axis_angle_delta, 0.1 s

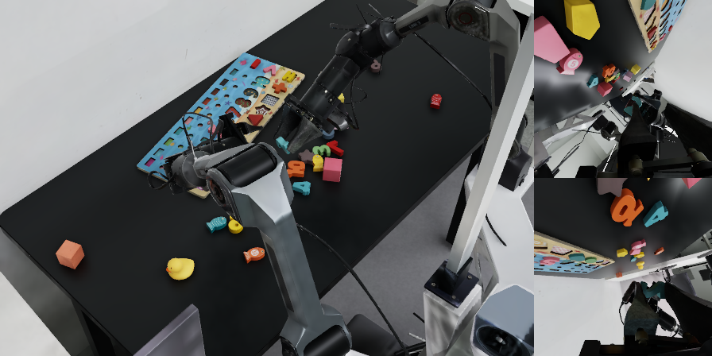R 331 -38 124, 12 82 -56, -93 29 22, 37. L 362 12 143, 2 -92 -40, 66 -29 70, 45. Camera -267 723 1117, 43 -50 -75, -77 -64 -1

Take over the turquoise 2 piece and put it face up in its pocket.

right position: 0.5 -0.6 1.6; rotation: 0.48 0.68 -0.56 24.3; gripper: 0.0
left position: -0.4 -1.2 0.6; rotation: -0.98 0.19 0.01 1.6; gripper: 4.4
